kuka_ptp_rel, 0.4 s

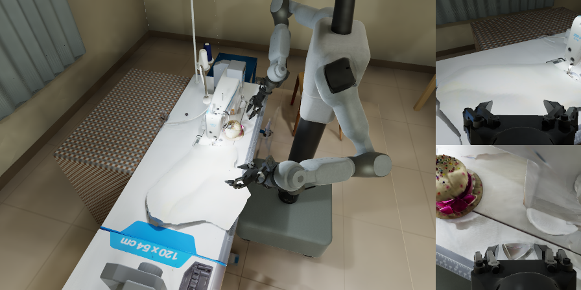R joints 21 43 -108 125 108 2 49, 327 -128 11, 38 17 -91, 41 -91 1, 64. L joints 97 -68 -88 -114 -6 29 71, 295 452 183, 74 -31 -60, -38 -93 1, 89. Camera 171 1116 1068, 18 -66 -73, -96 -27 0

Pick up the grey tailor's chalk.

R: PTP_REL {A1 0.78, A2 -0.49, A3 0.07, A4 0.33, A5 0.26, A6 -0.98, A7 -0.60}
R: GRIP(30.2)
